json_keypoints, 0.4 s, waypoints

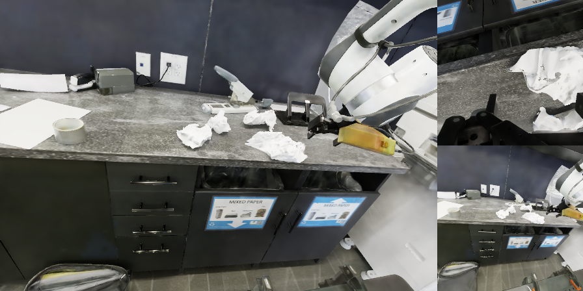R 539 -141 136, 52 -6 -85, 25 96 8, 87. Camera 34 353 432, 80 -25 -54, -18 -97 18
{"arm": {"points": [476.5, -133.9, 238.4, 525.1, -193.2, 131.6, 552.2, -89.8, 140.4]}}

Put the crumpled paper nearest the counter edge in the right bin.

{"arm": {"points": [458.5, -47.4, 242.5, 507.7, -115.8, 141.5, 548.0, -16.5, 151.2]}}
